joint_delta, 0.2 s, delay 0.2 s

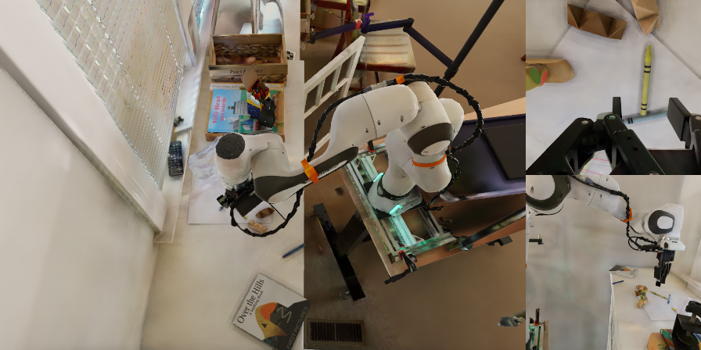R joints 12 9 -16 -100 0 109 62, 608 -40 78, 0 -3 -100, 92 39 -1, 47. Camera 657 392 1080, -13 -44 -89, -96 29 0

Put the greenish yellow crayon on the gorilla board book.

R499512502516519495499499
